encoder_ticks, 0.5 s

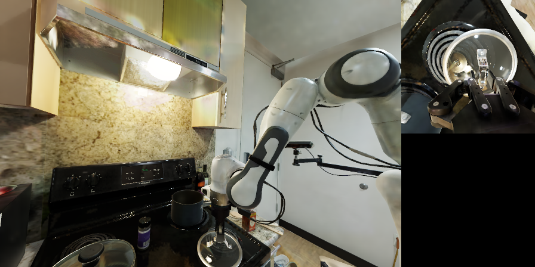R joints 6 17 -7 -137 -6 156 -17, 511 -22 100, 3 -9 -100, -39 92 -9, 33. Camera 339 505 520, 46 -89 1, -89 -46 5
2114,2243,1969,493,1975,3821,1858,33

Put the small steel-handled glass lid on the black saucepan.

2115,2221,1968,488,1974,3803,1858,0
